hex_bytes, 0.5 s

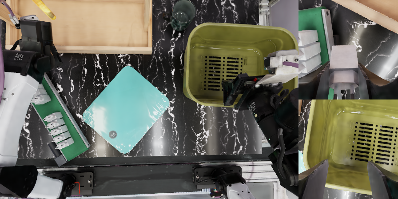R 253 459 55, -8 62 78, 99 0 10, 57. L -340 625 142, -47 81 35, 85 32 41, 36. Camera 741, 4 100 1, 100 -4 0

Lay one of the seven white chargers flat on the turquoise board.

8008008008008008005BE66DA2C6AE859A1286BB64
